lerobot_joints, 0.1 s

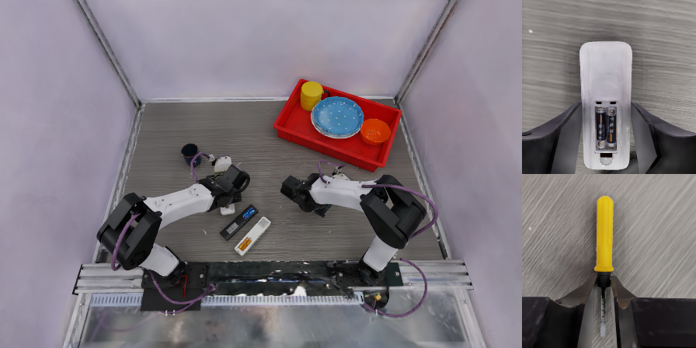R joints 46 98 52 -53 45 101, 237 -193 29, 44 -56 -71, -78 -62 1, 13. L joints -41 86 44 -22 -29 -42, 270 154 40, 61 12 -78, 15 -99 -3, 49. Camera -166 16 953, 49 1 -87, -1 -100 -2
{"right_j1.pos": 45.7, "right_j2.pos": 97.6, "right_j3.pos": 52.5, "right_j4.pos": -53.3, "right_j5.pos": 44.7, "right_j6.pos": 101.2, "right_grip.pos": 14, "left_j1.pos": -40.8, "left_j2.pos": 85.7, "left_j3.pos": 44.2, "left_j4.pos": -22.1, "left_j5.pos": -29.3, "left_j6.pos": -42.2, "left_grip.pos": 55}

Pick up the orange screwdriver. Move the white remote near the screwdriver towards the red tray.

{"right_j1.pos": 45.8, "right_j2.pos": 86.9, "right_j3.pos": 49.0, "right_j4.pos": -48.0, "right_j5.pos": 45.0, "right_j6.pos": 83.8, "right_grip.pos": 0, "left_j1.pos": -39.7, "left_j2.pos": 78.7, "left_j3.pos": 49.0, "left_j4.pos": -29.9, "left_j5.pos": -26.6, "left_j6.pos": -36.1, "left_grip.pos": 39}
